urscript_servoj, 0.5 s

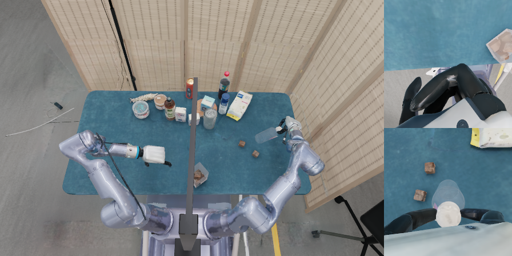R joints 55 -53 -8 -67 -43 14 28, 512 -472 176, 12 53 -84, 92 -39 -11, 32, tips -10 97 112, -24 125 139, -27 79 86, -39 82 70, -56 79 65. L joints -70 -53 24 -91 127 71 -16, 272 163 187, -24 -4 -97, -1 -100 5, 96, tips 14 75 133, 26 159 138, 30 80 88, 41 82 68, 57 79 64. Camera -136 0 1289, 50 0 -87, 4 -100 2
servoj([0.9512, -0.9233, -0.1412, -1.1688, -0.7538, 0.2366, 0.4886]) # right
rq_move(176) # right
set_thumb([-0.010, 0.097, 0.112]) # right
set_index([-0.024, 0.125, 0.139]) # right
set_middle([-0.027, 0.079, 0.086]) # right
set_ring([-0.039, 0.082, 0.070]) # right
set_little([-0.056, 0.079, 0.065]) # right
servoj([-1.2190, -0.9265, 0.4245, -1.5854, 2.2214, 1.2400, -0.2724]) # left
rq_move(12) # left
set_thumb([0.014, 0.075, 0.133]) # left
set_index([0.026, 0.159, 0.138]) # left
set_middle([0.030, 0.080, 0.088]) # left
set_ring([0.041, 0.082, 0.068]) # left
set_little([0.057, 0.079, 0.064]) # left

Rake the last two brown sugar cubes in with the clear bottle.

servoj([1.1838, -0.9903, -0.4879, -1.2116, -0.5174, 0.4226, 0.1948]) # right
rq_move(255) # right
set_thumb([-0.010, 0.097, 0.113]) # right
set_index([-0.024, 0.124, 0.139]) # right
rq_move(0) # left
